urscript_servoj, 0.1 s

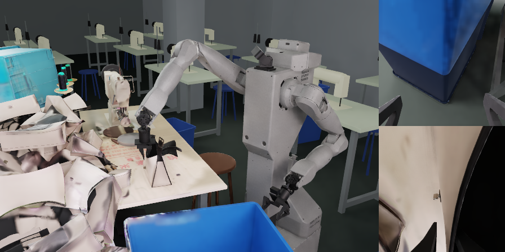R joints 53 -166 -8 80 79 30 -40, 674 -274 107, -1 0 -100, -82 57 0, 16. L joints -48 5 2 -124 6 19 -1, 310 251 -133, 84 0 -54, 0 -100 0, 89. Torso joints -447. Base. Head -46 47. Camera 1608 1100 879, -63 -70 -34, -74 67 0
servoj([0.9310, -2.8889, -0.1432, 1.4035, 1.3874, 0.5153, -0.6938]) # right
rq_move(211) # right
servoj([-0.8393, 0.0932, 0.0436, -2.1688, 0.1024, 0.3332, -0.0143]) # left
rq_move(2) # left
set_torso([-0.447])
set_base([0.000, 0.000, 0.0000])
set_head([-0.7973, 0.8290])

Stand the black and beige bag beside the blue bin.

servoj([0.9310, -2.8906, -0.1432, 1.4005, 1.3865, 0.5136, -0.6938]) # right
rq_move(127) # right
